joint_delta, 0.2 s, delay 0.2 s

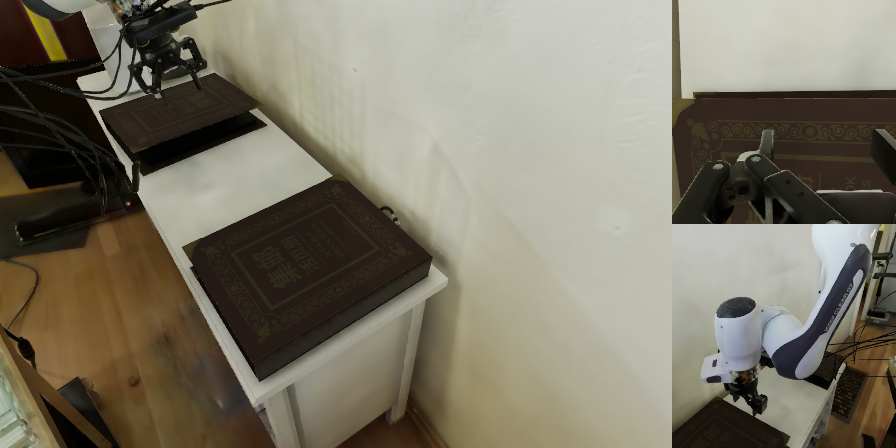R joints 27 40 0 -109 -28 149 -29, 568 262 129, 15 -18 -97, -97 15 -17, 74. Camera 182 -589 570, 50 52 -69, 70 -72 -3

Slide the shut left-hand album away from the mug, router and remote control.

R546555505592502471534499
